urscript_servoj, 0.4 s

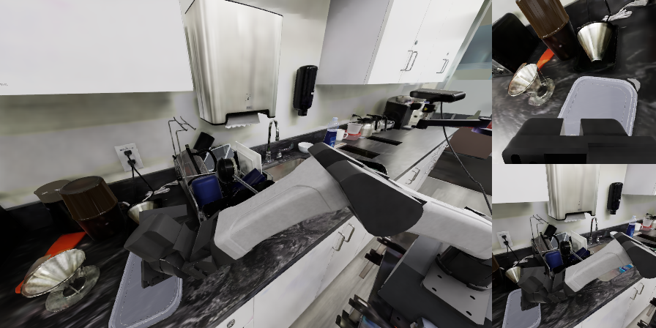R joints 58 158 121 2 24 45, 391 556 215, 74 43 -52, 22 -88 -42, 0. Camera 84 463 620, 75 -47 -47, -53 -84 -1
servoj([1.0173, 2.7574, 2.1156, 0.0400, 0.4153, 0.7864])
rq_move(255)

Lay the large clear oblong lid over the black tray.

servoj([0.9994, 2.8629, 2.2109, 0.0440, 0.4009, 0.7754])
rq_move(252)
